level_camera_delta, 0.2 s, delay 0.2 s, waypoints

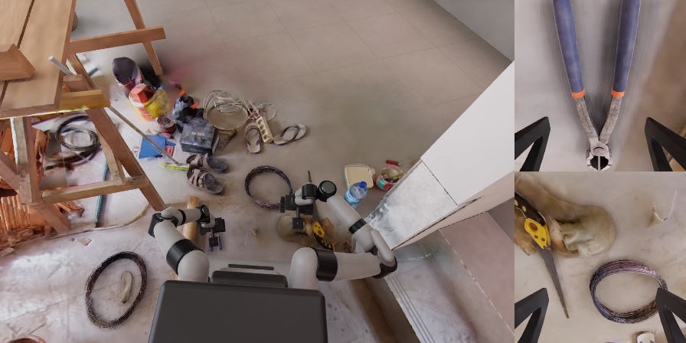R 190 1077 459, -1 100 1, -100 -1 8, 89. L -192 1366 468, -2 100 -1, -99 -2 -17, 79. Camera 1415, 2 85 52, 100 -3 0

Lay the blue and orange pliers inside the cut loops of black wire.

R500500500500500500500 L502508500501499498501
